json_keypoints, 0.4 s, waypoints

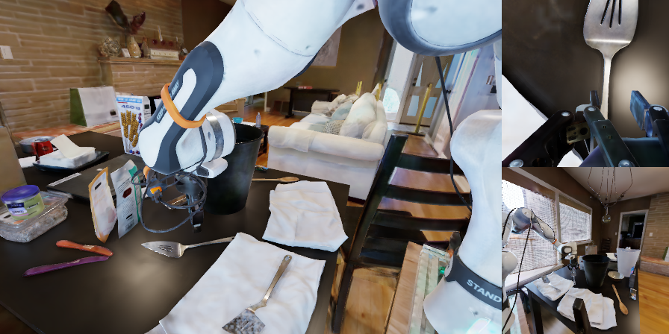R 587 143 78, 1 -2 -100, 84 -54 2, 37. Camera 155 496 483, 54 -74 -39, -80 -60 3
{"arm": {"points": [586.6, 145.4, 198.2, 563.6, 157.9, 77.7, 611.3, 127.5, 78.7]}}

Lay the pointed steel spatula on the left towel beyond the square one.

{"arm": {"points": [591.9, 147.8, 192.0, 568.2, 162.9, 72.0, 614.8, 132.5, 71.9]}}
